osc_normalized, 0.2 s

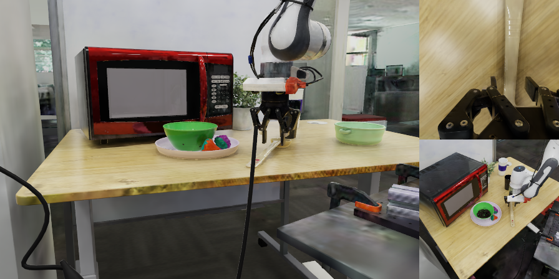R 471 29 34, -1 0 -100, 87 49 0, 50. Camera -178 673 219, 82 -54 -20, -55 -84 0

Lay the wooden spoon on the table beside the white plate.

[0.001, 0.002, -0.035, 0.000, 0.000, 0.000, -0.16]
